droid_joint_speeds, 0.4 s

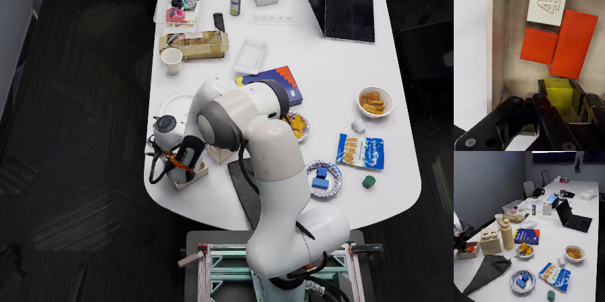R joints 24 43 14 -124 -35 165 -61, 386 356 28, 1 0 -100, -79 -61 -1, 30. Camera -234 173 1378, 46 -1 -89, 0 -100 1

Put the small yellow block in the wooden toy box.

[-0.26, -0.26, 0.31, -0.05, 0.18, -0.42, -0.16, 0.99]
